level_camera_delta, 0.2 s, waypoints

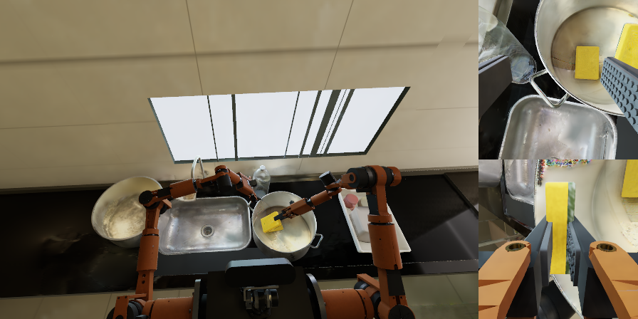R 177 1031 473, -72 69 -8, 68 73 11, 11. L 74 950 579, 50 84 19, 22 8 -97, 71. Camera 1269, -2 76 65, 100 2 0

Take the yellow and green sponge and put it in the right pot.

R529531481499496492497 L496488556507487473502
